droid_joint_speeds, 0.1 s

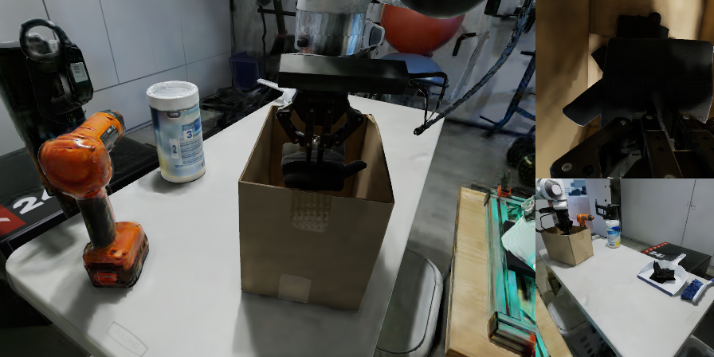R joints -2 2 38 -116 -1 117 102, 450 326 178, -2 1 -100, 92 40 -1, 13. Camera 305 753 434, 39 -73 -56, -87 -49 3

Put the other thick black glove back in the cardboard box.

[0.07, 0.33, -0.06, -0.19, -0.28, 0.44, 0.19, 0.97]
